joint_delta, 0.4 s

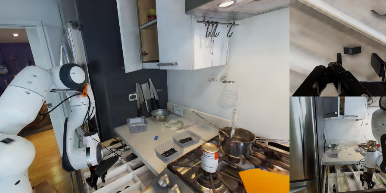R joints 21 43 -11 -146 -42 193 -44, 345 117 -123, 0 2 -100, -99 -11 0, 54. Camera 6 -579 580, 75 62 -25, 62 -78 -9

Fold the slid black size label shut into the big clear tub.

R517533490530495497479501
